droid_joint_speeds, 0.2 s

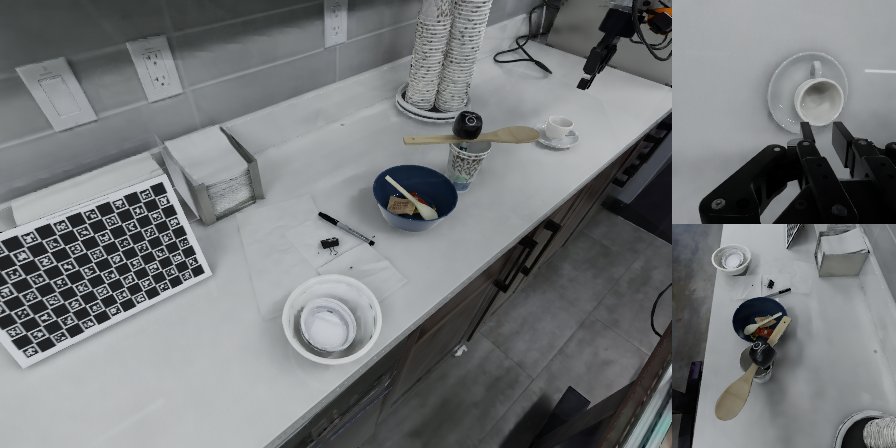R joints -32 39 -14 -68 17 97 -51, 548 -435 149, -2 22 -98, -7 97 22, 24. Camera 256 618 570, 53 -43 -73, -63 -78 1

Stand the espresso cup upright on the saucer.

done
